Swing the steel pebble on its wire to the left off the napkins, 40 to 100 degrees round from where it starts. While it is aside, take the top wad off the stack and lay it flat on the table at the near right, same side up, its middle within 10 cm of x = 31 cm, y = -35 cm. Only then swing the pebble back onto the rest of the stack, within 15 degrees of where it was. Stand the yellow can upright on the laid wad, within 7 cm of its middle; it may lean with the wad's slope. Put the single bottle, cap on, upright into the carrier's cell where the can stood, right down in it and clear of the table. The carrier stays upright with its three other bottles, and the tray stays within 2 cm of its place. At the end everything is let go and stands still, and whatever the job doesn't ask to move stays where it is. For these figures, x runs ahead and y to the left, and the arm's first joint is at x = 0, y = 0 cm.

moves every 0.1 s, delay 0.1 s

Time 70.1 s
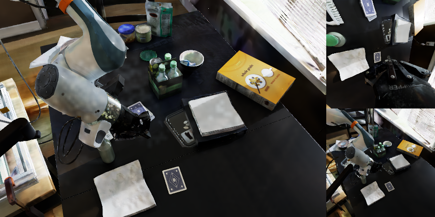C553 R486662346552584516581446522000e380542400

R520497501498498502500
R518498500498499502500
R515499499
R513500498
R512501499
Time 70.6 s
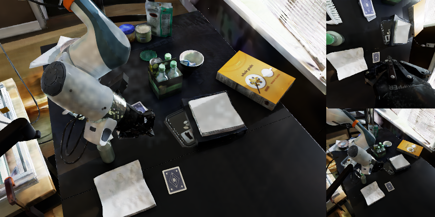C553 R488660347551585516581447524000e381543401

R512501499
R512500499
R511500498
R508501498
R504501499
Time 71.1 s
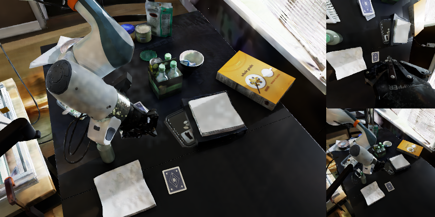C553 R491660347550585515582448524000e382544402

hold
hold
hold
R499498501
R499498501
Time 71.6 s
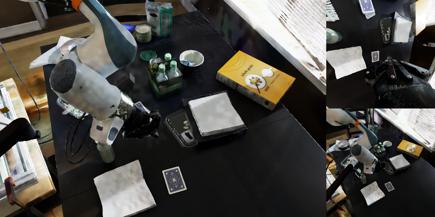C553 R492661346549586514582449525000e384546403

R499498501
R499498501
R499498501
R499498501
R499498501
R499498501
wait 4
R498501500
R498502500
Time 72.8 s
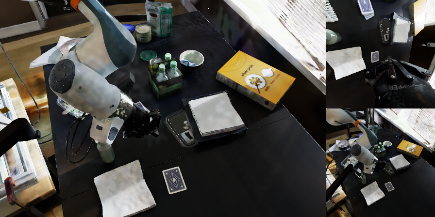C553 R492660346550585515582448524000e383545402

R498502500
hold
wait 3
R500501501498498500500e501501501
R502505503496493501500e503502500
R504510507492486503500e506504500
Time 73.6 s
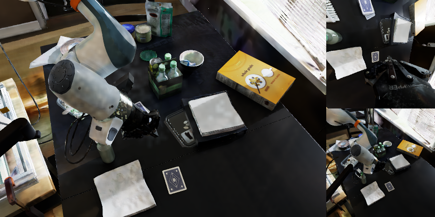C553 R491661346549586515582449526000e384545402

R507516512488479504500e511507499
R512521515485471505500e517510497
R517526516481463505500e522513495
R520531517479456506500e526516493
R522535519478450506500e530519492
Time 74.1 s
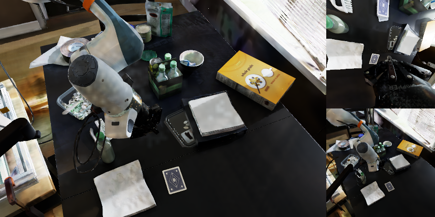C553 R492667353538591516570461559000e386547401

R524538522477445506500e532522491
R526541524478440505500e534524490
R528543527478436504500e536527489
R530544529480434504500e537530487
R532544531481433503500e537531485
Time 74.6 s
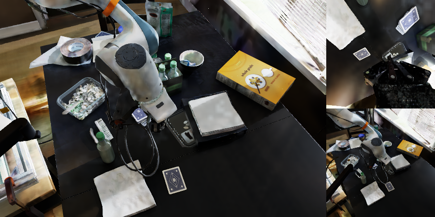C553 R499677366520597513507486599000e394550396

R535541533484432501500e537532483
R538537534486433499500e536532481
R540532535488435498500e534532479
R542526535489437496500e532531478
R543520534490441495500e530530477
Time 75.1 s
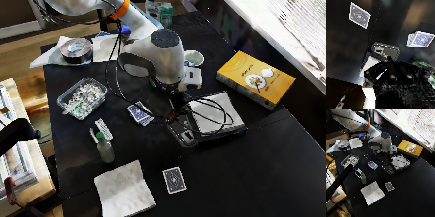C553 R513682383514599505420508560000e403556388

R543515532491446493500e528529477
R542511529492451493500e525528478
R539508525494457493500e523527479
R535508520495464494500e521525481
R530510515496471494500e519524483
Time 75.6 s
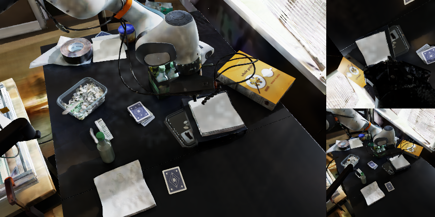C553 R529674395523597505403523496000e408560381

R523514510497479496500e517523486
R515520506499487498500e515521490
R507526503500494501500e514520494
R502530501501498502500
R499532500501500503500
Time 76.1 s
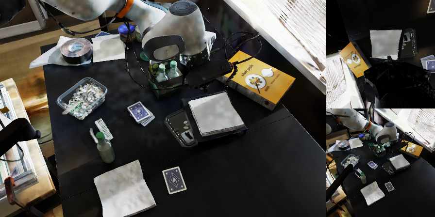C553 R535670398529596505407529476000e409561377

R498532499502502503500
R498532499502502504500
R498531499502502504500
R498528499502502503500
R499521499502502502500
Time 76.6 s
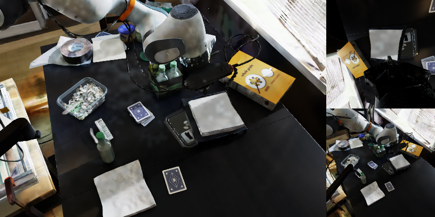C553 R535675397527596506407528475000e411563377

R500512501
R500503502
R499497502
R499495502
R497496501
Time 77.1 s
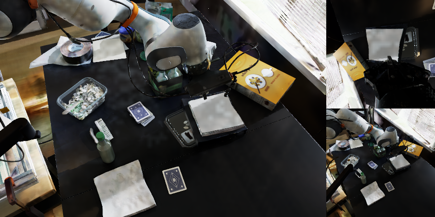C553 R536678397527596507407527476000e413566376

R496497500
R496498500
R496498500
R496498499
R496498499
R496499499
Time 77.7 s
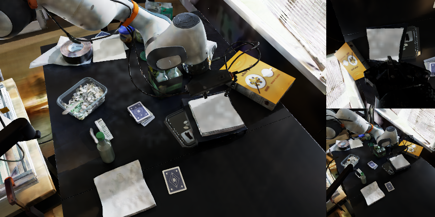C553 R536678398527596507407528477000e413566376

R495500499
R496500499
R497500499
hold
hold
